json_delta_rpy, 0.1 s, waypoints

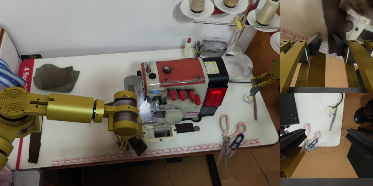R 432 -462 172, 2 0 -100, 0 -100 0, 91. L 340 48 16, 0 -1 -100, 41 -91 1, 29. Camera 9 48 986, 50 -5 -86, -11 -99 0

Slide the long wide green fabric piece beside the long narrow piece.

{"right": {"position": {"x": 0.4, "y": 0.1, "z": 0.6}, "rotation": {"roll": 0.0, "pitch": -0.1, "yaw": 0.0}}, "left": {"position": {"x": 1.5, "y": -0.8, "z": 2.1}, "rotation": {"roll": 0.1, "pitch": -0.2, "yaw": -0.3}, "grip": 0.00}}
